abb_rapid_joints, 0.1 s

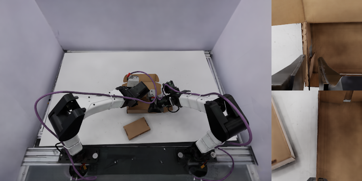R joints 25 95 44 -12 -48 -51, 244 -71 47, -4 81 -58, 100 1 -5, 2. L joints -53 102 71 -36 -33 -44, 288 47 89, 62 8 -78, -1 -99 -10, 13. Camera -110 9 862, 51 0 -86, 0 -100 0
T_ROB_R: MoveAbsJ [24.6,94.5,43.9,-11.8,-48.5,-51.4], vmax, fine, tool0;
T_ROB_R: g_MoveTo 1.7;
T_ROB_L: MoveAbsJ [-52.8,102.0,70.5,-36.3,-33.1,-43.9], vmax, fine, tool0;
T_ROB_L: g_MoveTo 12.8;

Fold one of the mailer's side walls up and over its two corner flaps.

T_ROB_R: MoveAbsJ [24.5,94.6,44.0,-12.2,-48.7,-51.9], vmax, fine, tool0;
T_ROB_R: g_MoveTo 0.0;
T_ROB_L: MoveAbsJ [-52.9,102.4,72.0,-39.6,-35.5,-44.8], vmax, fine, tool0;
T_ROB_L: g_MoveTo 14.2;
